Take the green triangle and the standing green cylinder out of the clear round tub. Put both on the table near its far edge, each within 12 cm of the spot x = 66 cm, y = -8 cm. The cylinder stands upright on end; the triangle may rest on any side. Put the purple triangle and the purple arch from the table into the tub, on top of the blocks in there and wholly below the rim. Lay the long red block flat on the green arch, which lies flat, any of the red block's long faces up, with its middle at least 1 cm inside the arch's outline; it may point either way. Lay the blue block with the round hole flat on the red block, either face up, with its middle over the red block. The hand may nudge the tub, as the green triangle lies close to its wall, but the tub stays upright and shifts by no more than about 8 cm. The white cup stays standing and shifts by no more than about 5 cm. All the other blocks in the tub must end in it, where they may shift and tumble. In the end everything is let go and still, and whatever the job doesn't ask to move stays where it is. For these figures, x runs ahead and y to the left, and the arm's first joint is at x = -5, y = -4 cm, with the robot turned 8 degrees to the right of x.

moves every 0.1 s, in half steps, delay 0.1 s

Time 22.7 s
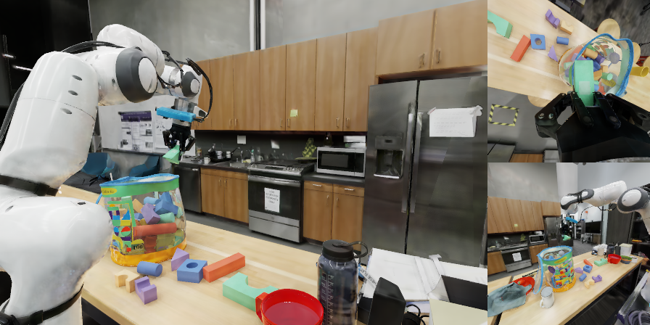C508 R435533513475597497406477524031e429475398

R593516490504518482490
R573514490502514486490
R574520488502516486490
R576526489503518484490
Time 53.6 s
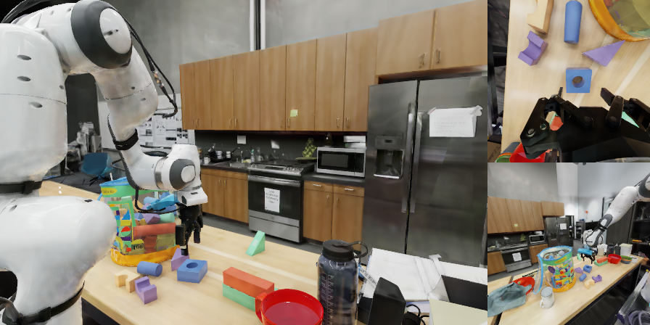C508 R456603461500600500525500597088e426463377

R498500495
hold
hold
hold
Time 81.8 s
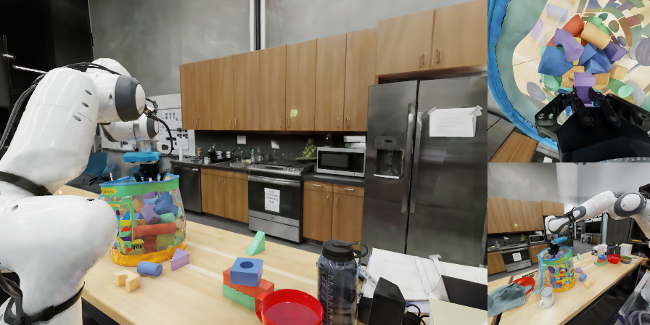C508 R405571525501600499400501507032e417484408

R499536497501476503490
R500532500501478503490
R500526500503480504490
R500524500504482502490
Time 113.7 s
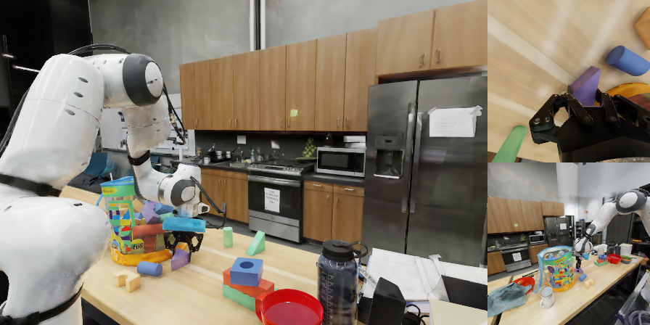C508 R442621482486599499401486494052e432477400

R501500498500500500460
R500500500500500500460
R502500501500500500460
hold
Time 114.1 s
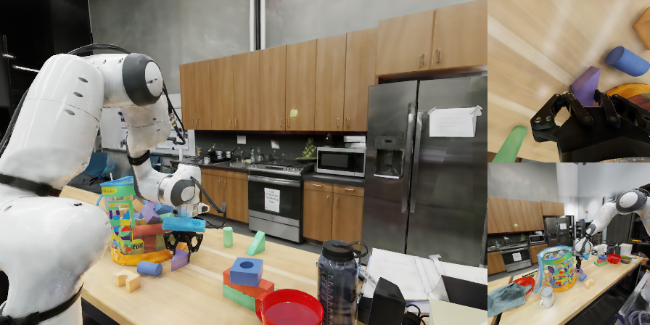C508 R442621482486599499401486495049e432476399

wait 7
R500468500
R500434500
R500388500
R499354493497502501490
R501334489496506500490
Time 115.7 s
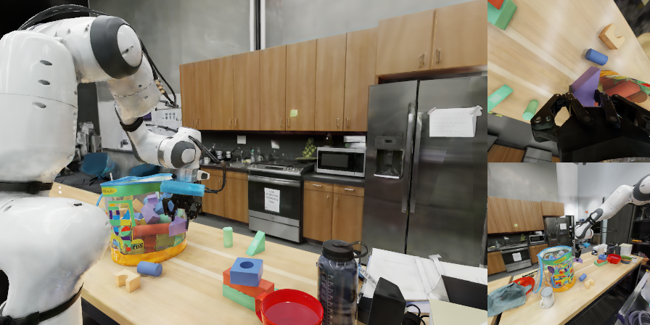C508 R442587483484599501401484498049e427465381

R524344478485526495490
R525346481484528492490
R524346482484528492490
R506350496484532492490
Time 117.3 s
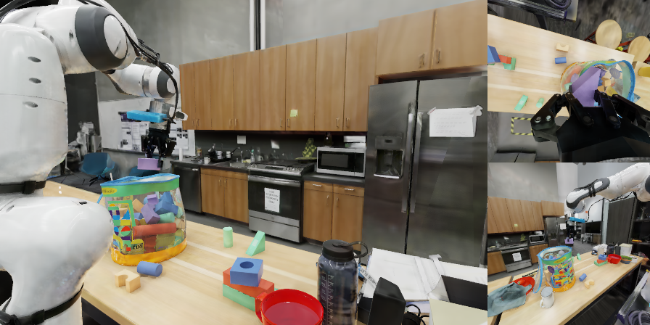C508 R419536492480598492410485542049e422463378

R451508552488516492490
R449512553488518492490
R446514554488520492490
R437516559486522491490
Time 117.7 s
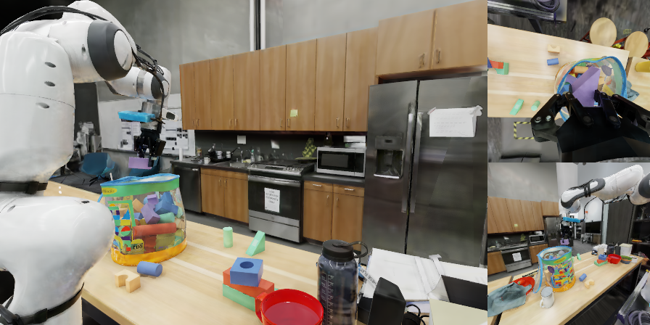C508 R409536498480597490414487549049e421466385

R450514550489518490490
R451530548489518490490
R452546546488522492490
R467542538489518490490
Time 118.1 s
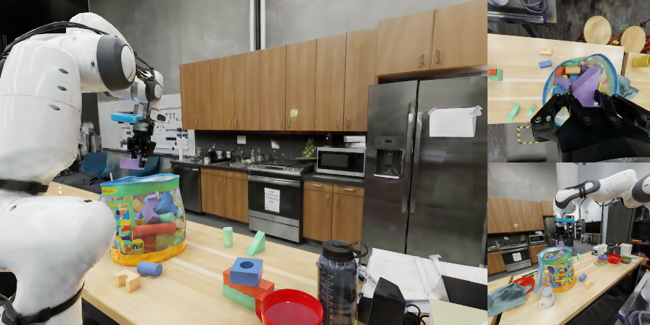C508 R400538504479597489418488555049e420470391

R471558533489518490490
R475568530491520491490
R482584525491522491490
R486594520491522491490
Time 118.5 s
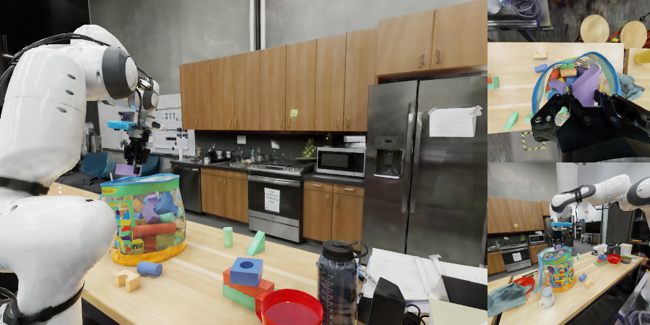C508 R394545506478597486422491562048e419473396

R491602514493522492490
R495604506493522492490
R496604500492520494490
R495602497492520494490
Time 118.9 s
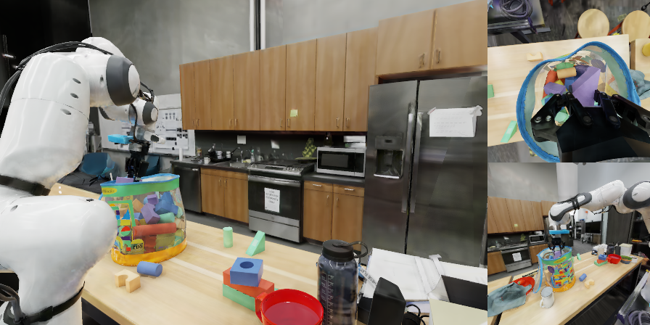C508 R392558508478596485427494568048e418476400

R496574498494516495490
R495568497495516496490
R494562499495516496490
R492560498495516496490
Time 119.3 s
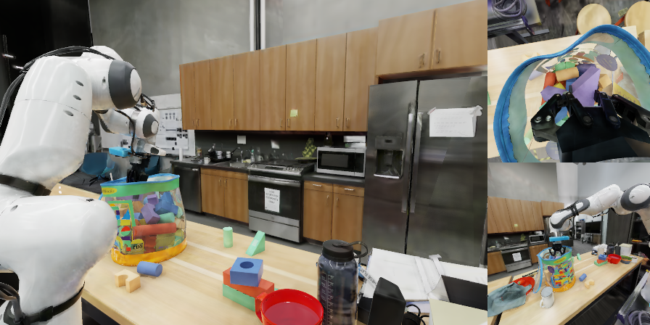C508 R392569507478596484431497572048e418477402

R494550499495512497490
R493546501495512497490
R495542502496512498490
R495540502497512496490
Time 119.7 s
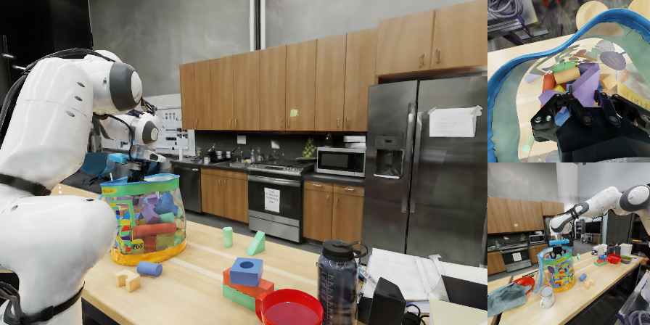C508 R391575507478596483433498575048e418478403

R495538502497510496490
R496536500497510496490
R495536502497510496490
R495536502495510497490
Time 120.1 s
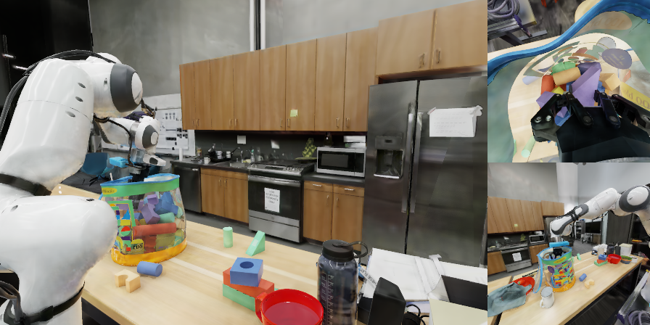C508 R391579507478596484435498576048e418479403

R496532503495508497490
R496526503497508496490
R497520505497508496490
R496516505497508496490
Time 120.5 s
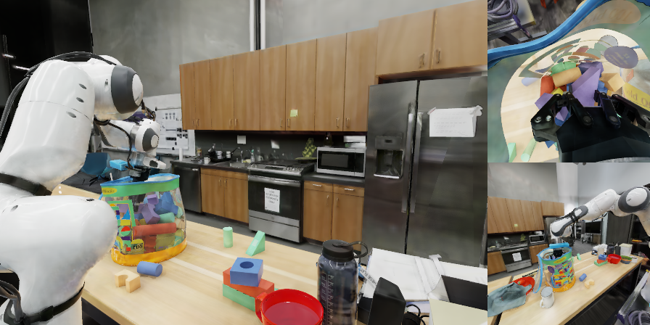C508 R391581506477596483436499577048e418479404

R496516503497506496490
R496516503497506496490
R496514503
R498512504
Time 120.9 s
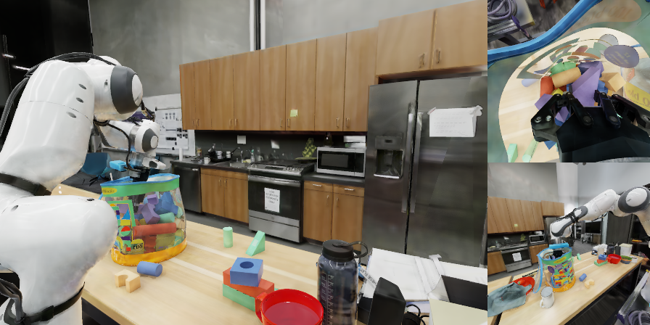C508 R391581506478596483438500578048e418479404

R498508504
R500506504
R500504504
R502502505
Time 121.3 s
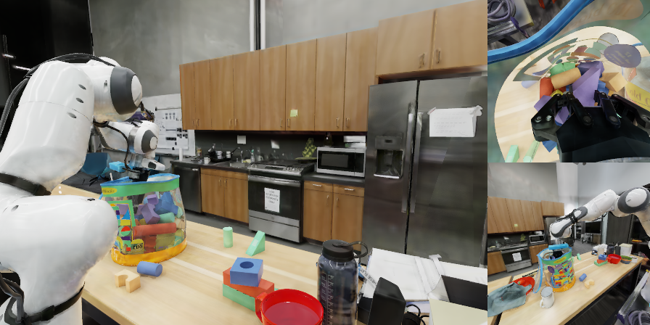C508 R390582506478596483439500579047e417480405

R503502504
hold
hold
hold
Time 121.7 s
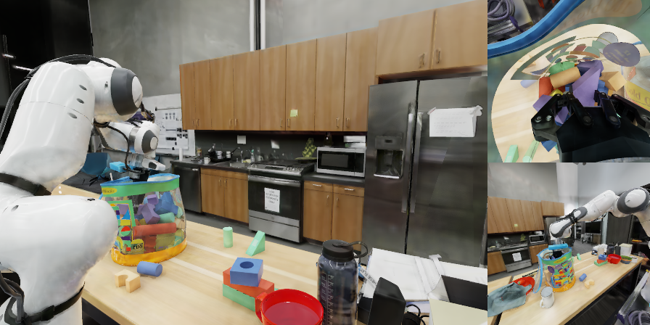C508 R390582507478596483439500579047e417480405

hold
hold
R502500496500498500522
R502500496500498500522
R502500496500498500522
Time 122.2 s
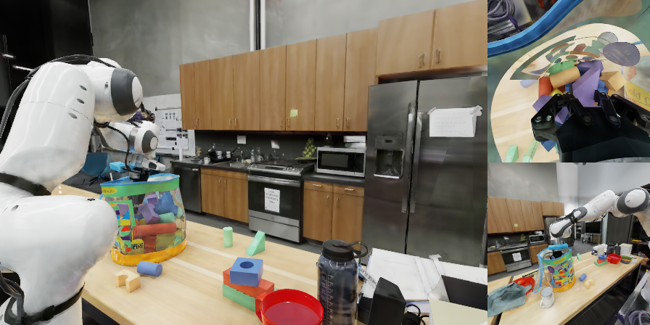C508 R390583507478596483439500579053e417480405

R501498498500498500516
R501494498502498501507
R502490501
R502490501
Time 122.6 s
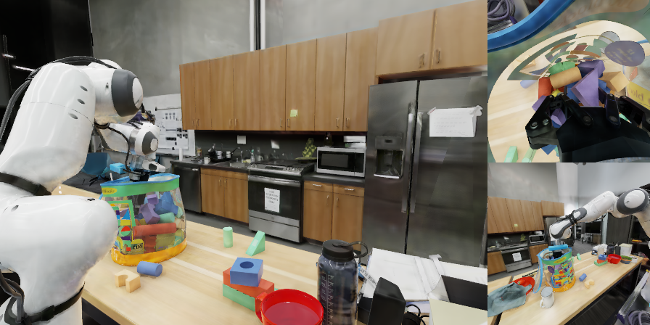C508 R390584507478596482439501579069e417481406

R502490501
R501492498
R502494496
R502496496
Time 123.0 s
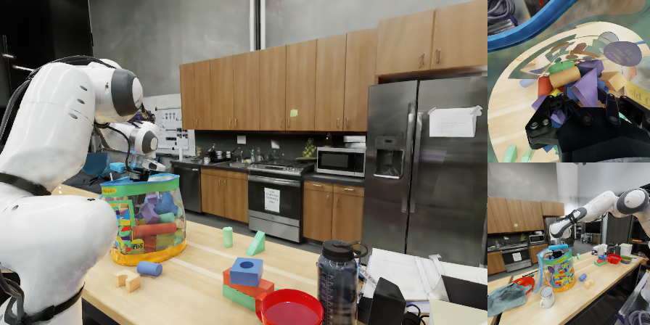C508 R390583507478596483438500578069e417481405

R502498496
R503500495
R501502494
R501502494
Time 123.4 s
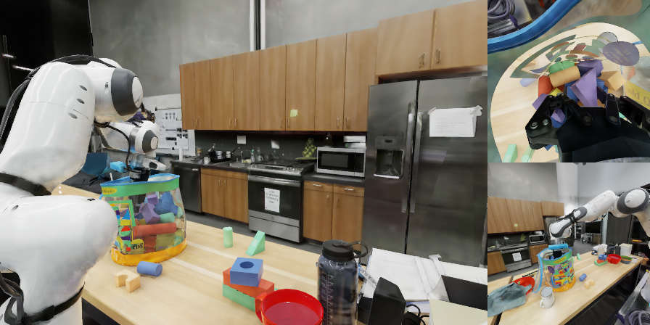C508 R391582507478596483438500578069e417480405

R498502495
hold
hold
hold
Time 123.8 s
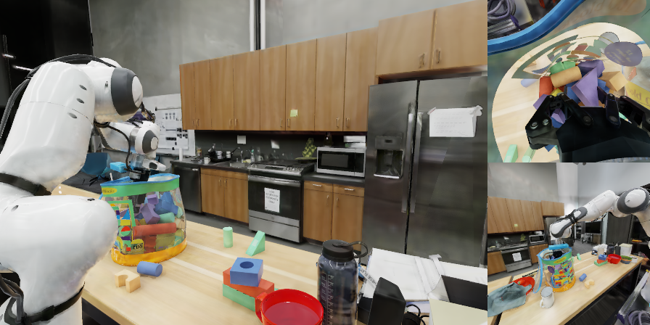C508 R391583507478596483438500578069e417480405

hold
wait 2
R499470502
R499440502
R502404505
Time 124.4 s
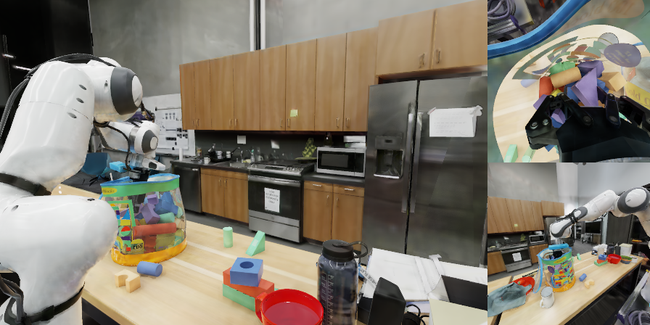C508 R391581507478596483438499578069e417480404

R506378507
R513362519
R521358532
R529362547495504497500
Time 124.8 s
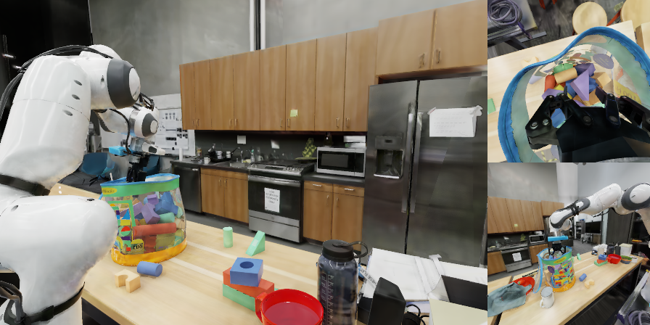C508 R392564508478596484437498578069e418477401

R535368558495504497500
R534388564495504497500
R531408565495504497500
R521452554495504497500
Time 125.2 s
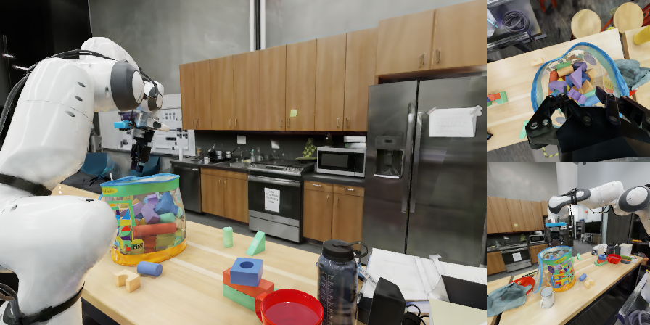C508 R396542513477596485437497578069e419479404

R511486543495504496500
R504508529495502496500
R500514520494502495500
R499510513494502495500
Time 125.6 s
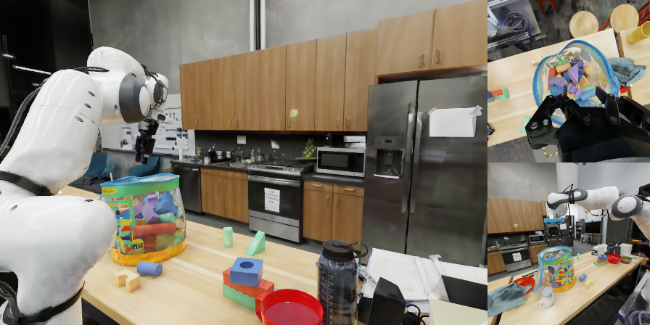C508 R398537517476596484438497578069e420485410

R498506510496502494500
R497502512
R499494513
R502486510
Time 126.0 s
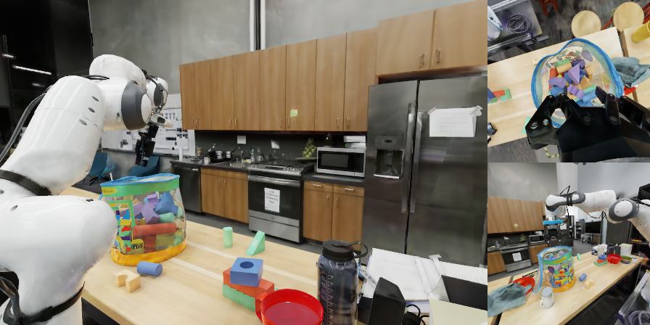C508 R398540518478596481438501578069e419489413

R505484504
R505488503
R504494500
hold
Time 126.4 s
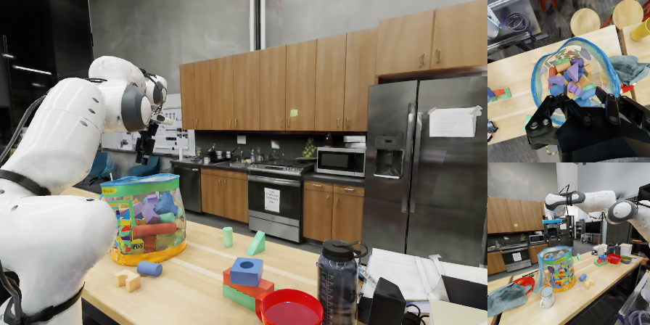C508 R398538519479596483438500579069e419490414

R500502496
R499502497
R499502497
R499502497
R499502497
R499502497
R499502497
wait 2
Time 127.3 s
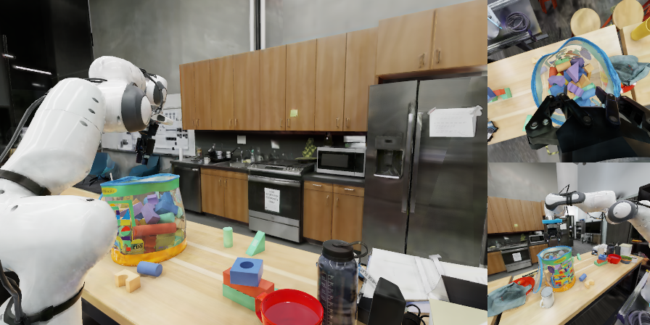C508 R398538519479596483438501579069e419490414

hold
hold
hold
hold
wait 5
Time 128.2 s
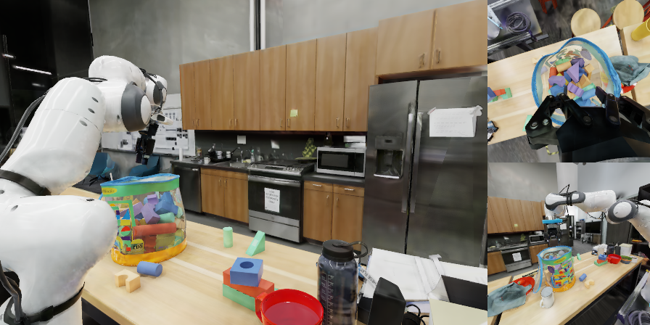C508 R398538519479596482438501579069e419490413

hold
hold
hold
hold
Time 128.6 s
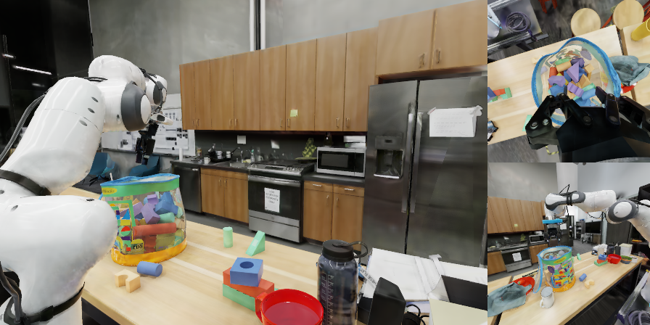C508 R398538519479596483438500579069e419489413

done
